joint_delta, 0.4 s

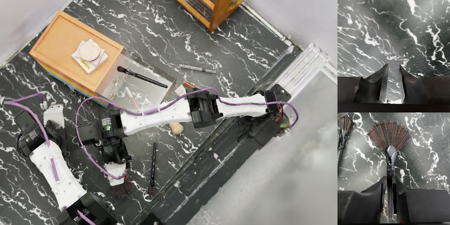R joints 57 148 143 -77 -41 -93, 220 179 70, -49 44 -76, 51 85 16, 13. L joints -6 111 91 -63 5 34, 368 271 90, 12 -10 -99, -65 -76 0, 20. Camera 46 119 1264, 14 -15 -98, -71 -70 0

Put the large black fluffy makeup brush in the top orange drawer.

R500489493498501500487 L500500500500500500499
